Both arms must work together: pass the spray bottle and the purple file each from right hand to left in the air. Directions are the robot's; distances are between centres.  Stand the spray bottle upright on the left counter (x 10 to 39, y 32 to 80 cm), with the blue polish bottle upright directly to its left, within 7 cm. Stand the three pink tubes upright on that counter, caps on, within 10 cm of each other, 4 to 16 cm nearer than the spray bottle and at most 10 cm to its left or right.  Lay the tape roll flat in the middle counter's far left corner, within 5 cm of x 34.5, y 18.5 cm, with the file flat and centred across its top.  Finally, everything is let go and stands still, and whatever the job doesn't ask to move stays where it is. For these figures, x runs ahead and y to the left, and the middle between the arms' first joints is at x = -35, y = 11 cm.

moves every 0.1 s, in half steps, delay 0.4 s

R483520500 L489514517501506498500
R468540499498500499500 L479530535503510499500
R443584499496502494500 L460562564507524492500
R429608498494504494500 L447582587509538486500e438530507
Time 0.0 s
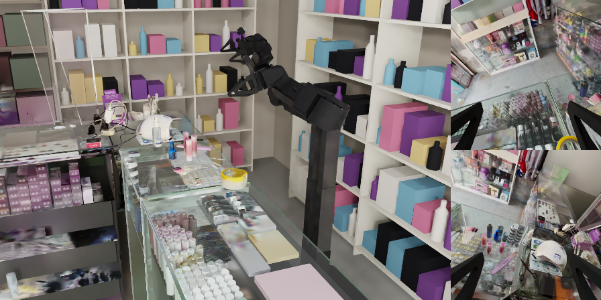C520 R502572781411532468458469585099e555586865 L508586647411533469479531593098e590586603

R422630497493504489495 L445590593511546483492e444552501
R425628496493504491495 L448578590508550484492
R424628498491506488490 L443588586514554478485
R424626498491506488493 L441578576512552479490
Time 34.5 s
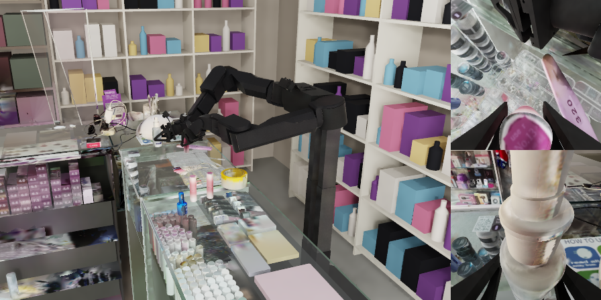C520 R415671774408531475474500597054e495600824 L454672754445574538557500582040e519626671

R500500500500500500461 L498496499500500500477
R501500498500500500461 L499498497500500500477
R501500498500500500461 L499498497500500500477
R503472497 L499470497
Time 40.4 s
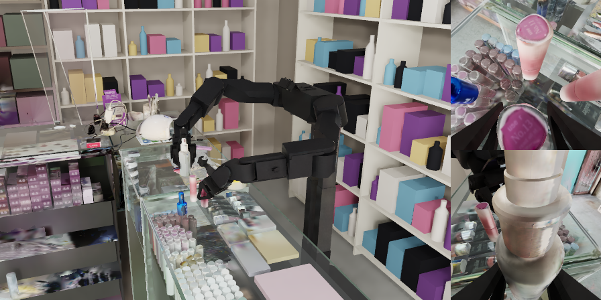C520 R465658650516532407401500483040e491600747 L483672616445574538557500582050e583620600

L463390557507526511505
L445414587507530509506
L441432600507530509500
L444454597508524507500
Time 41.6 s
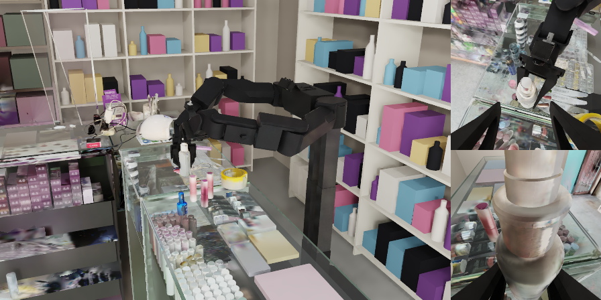C520 R465658650516532407401500483040e491600748 L468630648456564563582500558056e561607609

L497504503
L497504503
L497502503
L497502501
L498502499
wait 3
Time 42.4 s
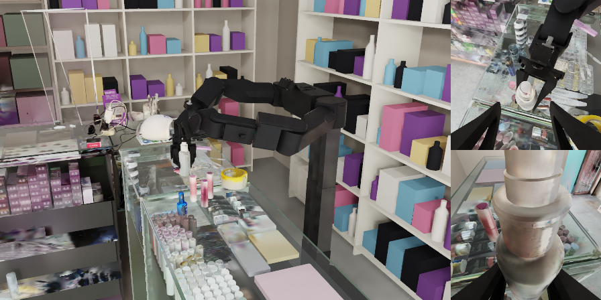C520 R465658650516532407401500483040e491600748 L467630649456564563582500557056e561607610

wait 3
L494514511
L488528521
L488540534
L489552536
L492544533
L494532530
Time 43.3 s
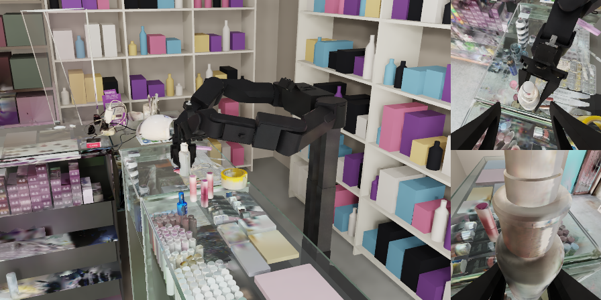C520 R465658650516532407401500483040e491600748 L465631649454564561581502558056e560607610

L497516520502504501487
L502510511503504499487
L502508505503502499492
L502506505
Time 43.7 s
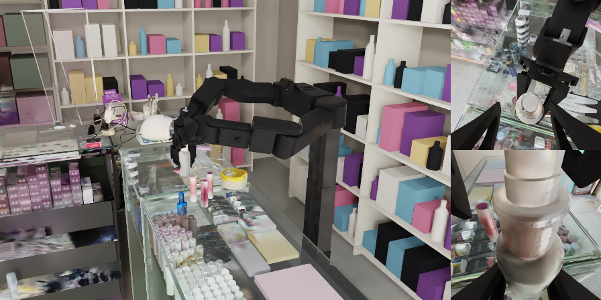C520 R465658650516532407401500483040e491600748 L463638654455565561581501558056e557610612

L502508505
L503508503
L503506503503500499460
L501502503502500501460
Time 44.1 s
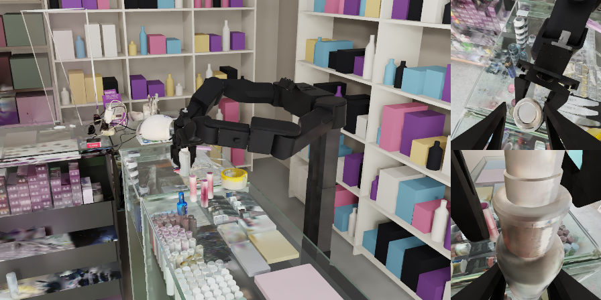C520 R465658650516532407401500483040e491600748 L462639655456565562582501557043e556611612

L500500500500500500472
L500500500500500500473
L500500500500500500473
hold
hold
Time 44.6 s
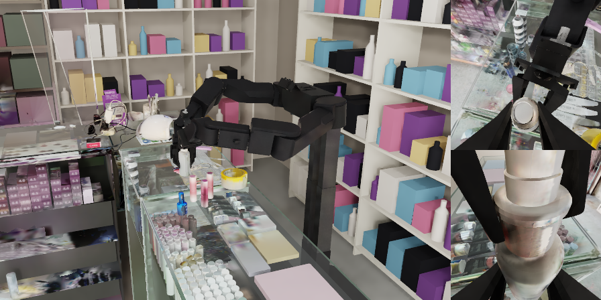C520 R465658650515532407401500484040e491600748 L463640656456564563582500557028e556612612

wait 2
R500500500500498500529
R500500500500498500529
R496502499500500500526
R494506500499502502507
R496504501
R497506501
R499506502
R496498524
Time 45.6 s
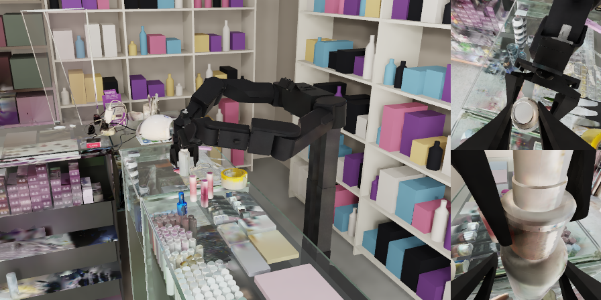C520 R465658651517532407402501482067e491600748 L463640656456564563582500557028e556612612

R491488548
R493486591504510499500 L485502476500494500490
R490486622508520501500 L470504453500488500490
R520500643517526495500 L449508407500468500490
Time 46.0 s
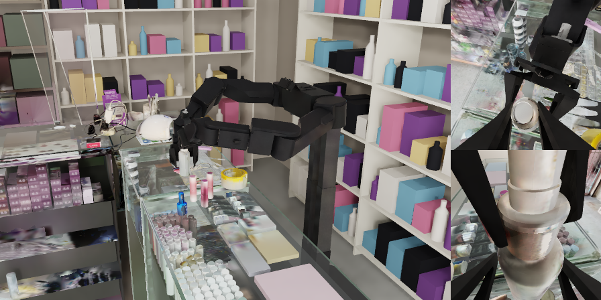C520 R465658651516531406402500483067e490599749 L463640656456564563582500557028e556612612

R543518639522534493500 L440506376500452500490
R570528636526538488500 L467504367502448501490
R574532635526544486500 L494500375501452503490
R572532637527550484506 L531504386499462502490
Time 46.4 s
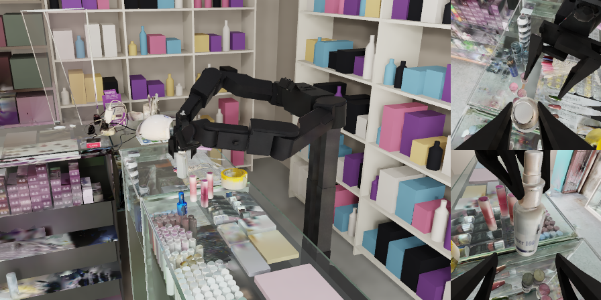C520 R460654667503534406400496496067e489590764 L459641650453564560579500562028e555612613

R570534636526552480506 L549516399500468500490
R572532630525552477505e515490578 L540534438500484500490
R565532632523554477500e506514583 L525544471497496501490
R567526622516552474500 L506542496
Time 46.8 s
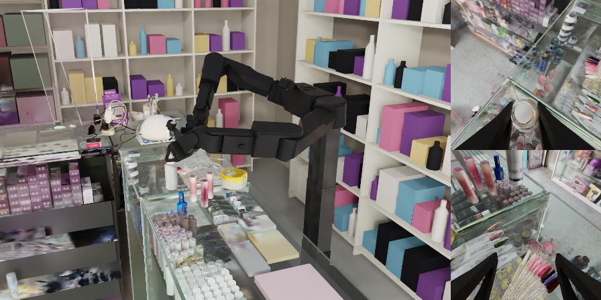C520 R463657694470550418406497533068e492577784 L453643626435564541553500585028e559612610

R565532619516550474500 L506536502
R562530616509546476500e492638633 L503520499500500500527
R562534616501542475500 L503510499500500500527
R549520601500528481500 L501498498500500500524
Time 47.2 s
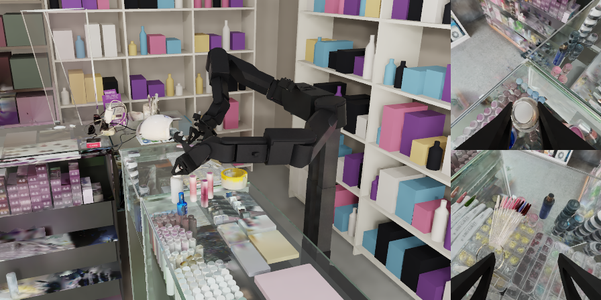C520 R470663723446568450429497571073e494577800 L459650614430564532542500591028e568615605

R540512585498520487500 L501494498498500499506
R525508573499512496500 L516478491
R526516552499504496500 L531462484
R518510532 L551446489
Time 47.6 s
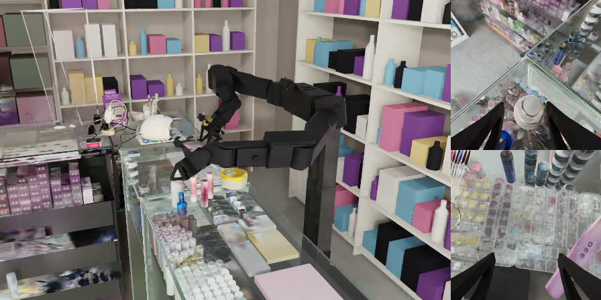C520 R480669750446581476459499591073e495597823 L459653614430563533542500591052e568617605

R510502512 L562436495
R505498504 L577438541497504501500
R505500504 L583444577496504499500
R507500505 L588458609494510498496
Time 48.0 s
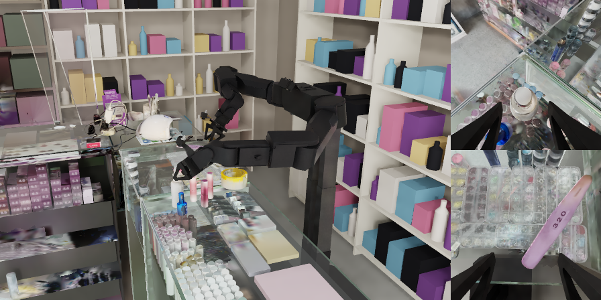C520 R482671760447582481465500594073e500601833 L463652613432565533542499591052e572616603

R507500505 L591470620494512498500
R505500504 L590494616493510495494
R501500504 L591514612494510494500
Re504510508 L588538604494510494500
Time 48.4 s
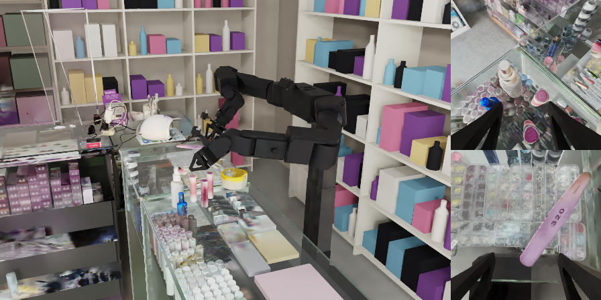C520 R483671761447582481465499594073e501601833 L478644618432568529538498592052e587613599

Re502510507 L586566597495508492500
R506504500 L568580578497508490500
R504504499 L550578561498508493500
L525564530
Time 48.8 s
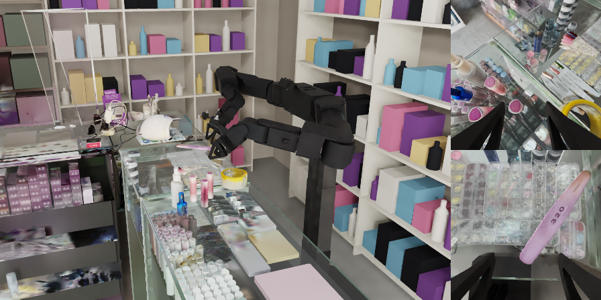C520 R483670761446582481464499593073e501601834 L493643638434570528539500592047e597612597

L515554518
L505528508
L504514506
L502504505
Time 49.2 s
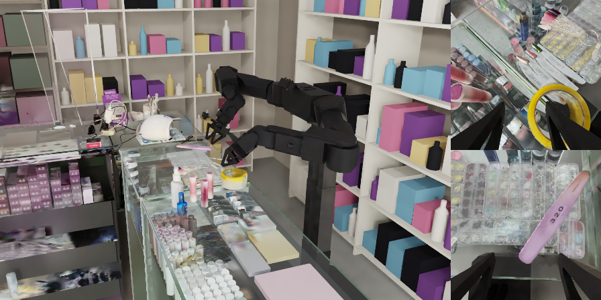C520 R484671761447582480464499593073e501602834 L503656651438573528542500591047e599615596

L502504505
L502504505
L502504505
L502504505
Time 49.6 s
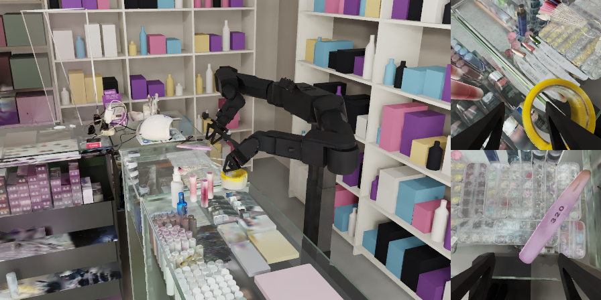C520 R484671761447582480464499593073e501602834 L504661651439574528542500591047e599617596

L501502503
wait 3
R491512501
R482526504
R476542515
R468550523503508497500
R471540521503508497500
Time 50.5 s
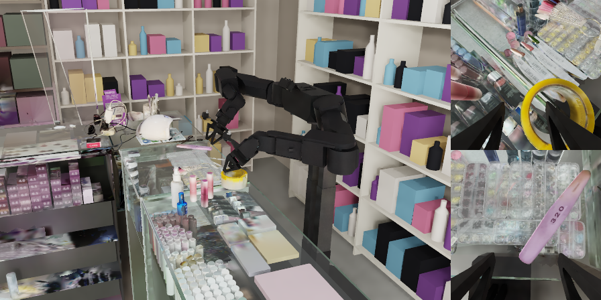C520 R483671761446582480464500593073e501603834 L504661652439574529542500591047e598617596

R477530517503506497500
R483518513 L497524501
R484516514e499488496 L495550502
R491514512500504500492e499486496 L500562506501500496494
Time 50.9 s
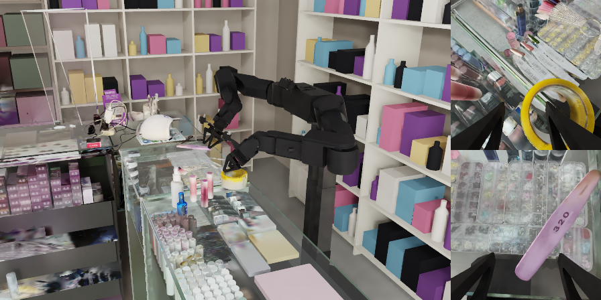C520 R479677761447582479463500593073e501604834 L504661652439574529542500591047e598617596

R492504510502504501492 L496556501499498496494
R495504507503502499488 L496528494499498497487
R496502505503502499493 L498510495501498498490
R497502503 L496500492500498500496
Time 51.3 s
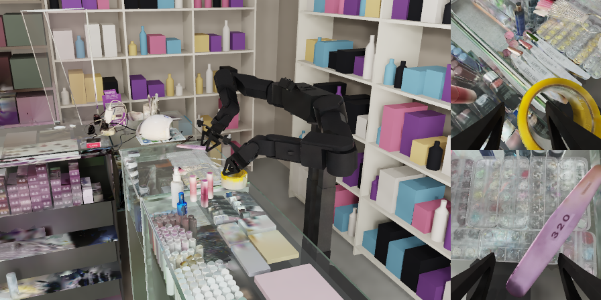C520 R477680762446582479464500593070e500604833 L504669654439574529544500590044e597619597

R497502503 L498498493
L496498492
R497502501 L498498493
R497502501501500498460 L498498495499498502469
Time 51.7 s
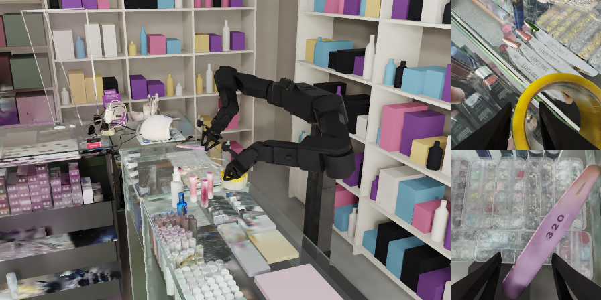C520 R477680763446582480465500594058e500603833 L504672654440574529543500590031e595621597

R500502500501500498460 L499498496499498502469
R500502500500500500460 L501498498500500500483
R503502499500498500475 L501500498500500500484
R503502499500498500475 L499500497500500500484
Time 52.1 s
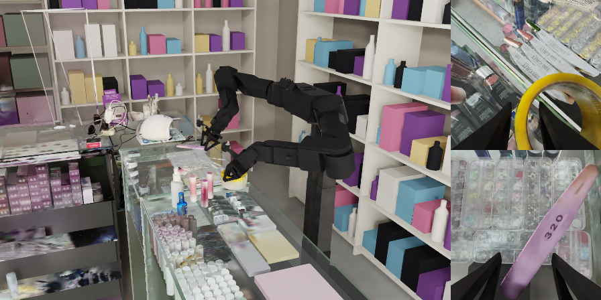C520 R476680763446582481466500594051e500603833 L503673653440574529543500590024e595621597

R503502499500500500475
R503474499 L501472498
R503444497 L501444498
R499426496 L496428499
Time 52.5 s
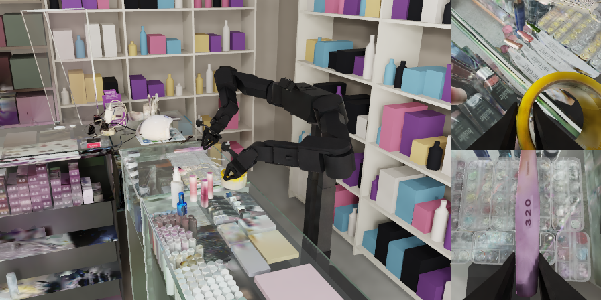C520 R476680763446582481466500594025e501602833 L503672653439574529543500590017e595621597

R500428494496496505490 L490418503501500509490
R504458495 L495448507502502507490
R502478501 L498472506500502506490
R508494503 L499484504
R505494504 L498484506
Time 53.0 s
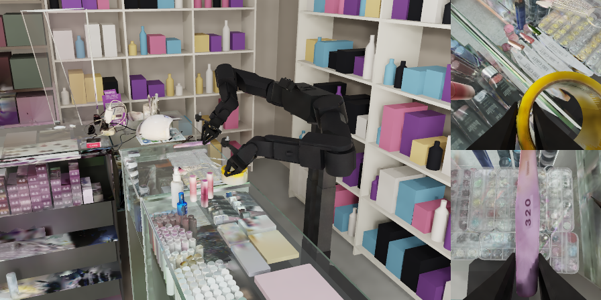C520 R476673763448583482466499594025e502597834 L504666652441576528542499591017e596619597

R505494504 L498484506
R505494504 L498484506
R504494501 L499486504
R503496499 L499488502
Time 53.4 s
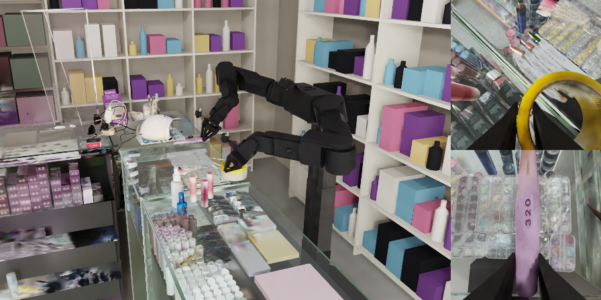C520 R475669762447583481465499594025e503595834 L504663652441576528541499591017e597617597

L500494500
hold
hold
hold
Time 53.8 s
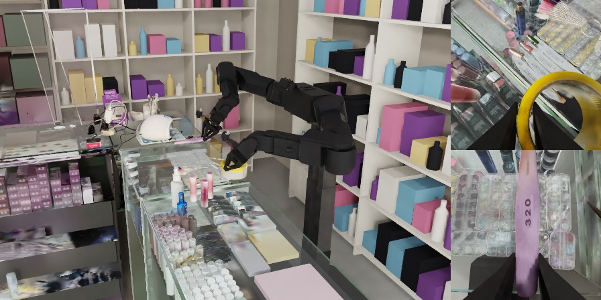C520 R476669763447583481465499594025e504595835 L503662653440575528542500591017e597617597

hold
hold
hold
R491496478500490500490 L477488500
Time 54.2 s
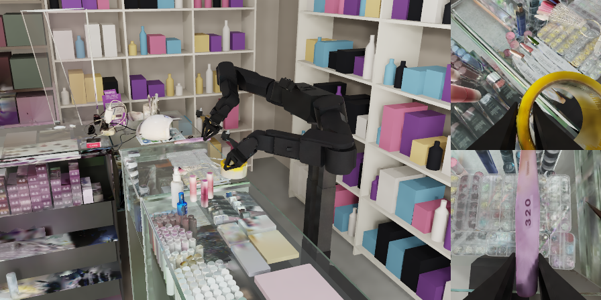C520 R476669763447583481465499594025e504594835 L503661653440575528542500591017e597617597

R480494455500480500490 L455476501
R461490433501460503490 L411458500
R450492414503442503490 L384452498
R442490430505440504490 L364452493
R442494437505438504490 L360458488
R438496443504440506490 L359474485
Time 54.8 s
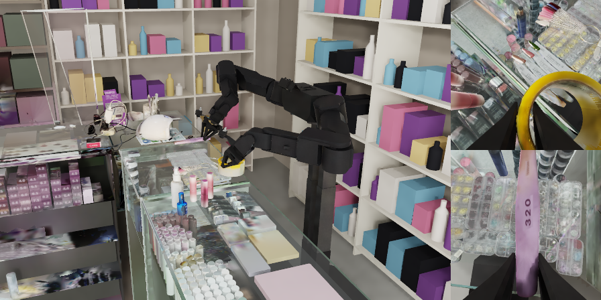C520 R476667756451583472453502588025e503592834 L499658653440575529543500590017e592616598

R436496443504440506490 L355486484
R436496441504440506490 L359512483501494498490
R433500438504440506490 L364532481499492497490
R432500429502440505490 L373562480497492497490
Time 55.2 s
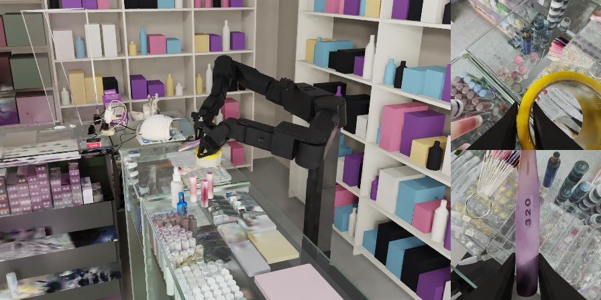C520 R472664738472582450415503553025e501586827 L475648654440574530545500589017e573614603

R427496418502442505490e452502357 L380580484497492497490
R426494418502452505490e460504345 L401588485500492494490
R423496419505462508490 L420592486498492493490
R436506443504482506490 L448588479496490492490
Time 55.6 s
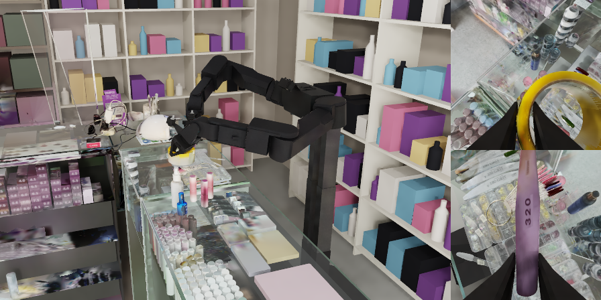C520 R467662726500582442400503503025e495585813 L449649655439573531546500589017e552613615

R445508452501500504490 L470578478499490491490
R472502477 L489566483498494493490
R482504491e503492469 L498562487498494495490
R498508495e503488474 L506560496
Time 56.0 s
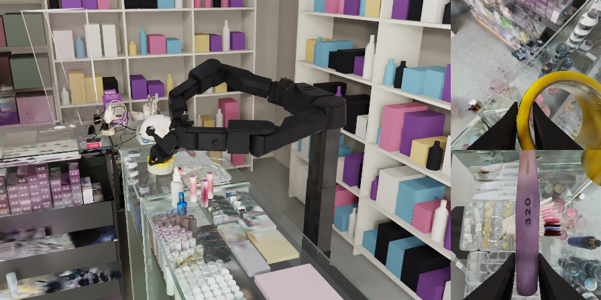C520 R457660708521582447406501466025e488586787 L429661655438572530544500590017e536616631

R498512499508498503490 L508560503498502495490
R498504495 L504546501498500495525
R498506495 L503534503498500495525
R499504496 L502520505498500495521
